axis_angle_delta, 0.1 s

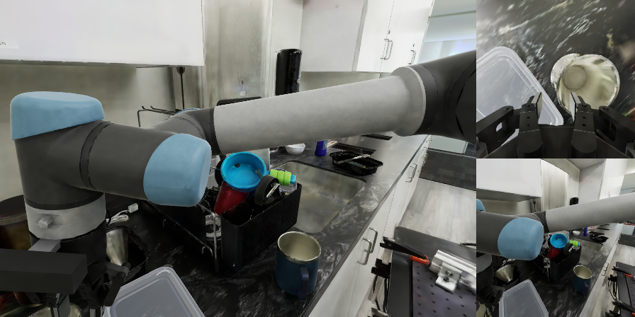R 608 660 269, 11 11 -99, 67 73 16, 36. Camera 282 675 588, 64 -68 -34, -73 -69 0

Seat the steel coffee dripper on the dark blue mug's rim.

position: -0.2 0.2 0.1; rotation: 0.49 -0.21 0.85 0.2; gripper: 3.6
